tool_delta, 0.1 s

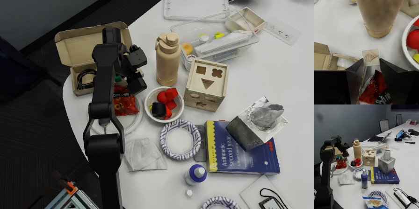R -84 656 445, 31 88 36, 46 20 -87, 29. Camera 761, 0 90 43, 100 0 0

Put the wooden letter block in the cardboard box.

R500477499511502478495
